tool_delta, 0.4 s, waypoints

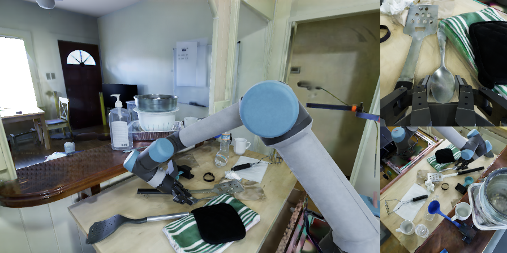R 0 503 656, 73 67 14, 19 0 -98, 38. Camera 525, 0 28 96, 100 -2 0

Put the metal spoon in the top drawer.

R480499474500500500462
